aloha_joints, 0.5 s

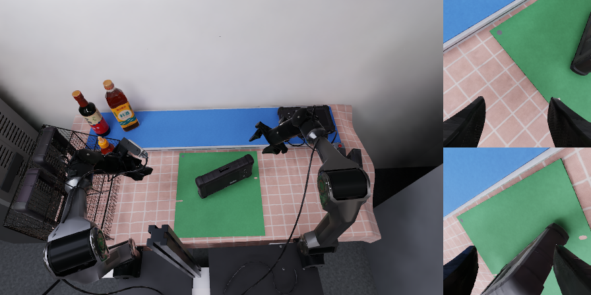R joints 1 98 -68 37 58 15, 353 -165 151, 15 54 -83, -48 -69 -54, 61. L joints 17 73 -49 -42 64 74, 269 241 183, 33 -46 -82, -67 -73 13, 51. Camera -140 -20 965, 51 -1 -86, -5 -100 -2
[0.294, 1.282, -0.849, -0.734, 1.115, 1.290, 0.52, 0.021, 1.704, -1.190, 0.651, 1.015, 0.269, 0.61]

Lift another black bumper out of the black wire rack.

[0.491, 1.270, -0.963, -0.730, 1.156, 1.293, 0.52, 0.055, 1.715, -1.264, 0.600, 1.061, 0.126, 0.63]
